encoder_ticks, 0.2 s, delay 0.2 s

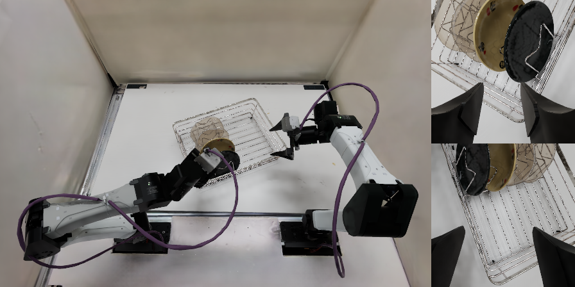R joints -1 78 63 -59 -66 -91, 273 -172 204, 14 91 -40, 96 -2 29, 85. L joints -66 55 42 -21 -31 3, 193 82 182, 75 -44 -49, -63 -70 -34, 47. Camera -120 23 855, 51 1 -86, 0 -100 -1
2034,2941,2767,1381,1296,1016,85,1297,2679,2521,1806,1690,2077,47

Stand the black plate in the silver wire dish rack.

2034,2941,2767,1381,1296,1016,85,1307,2525,2520,1630,1688,2080,85
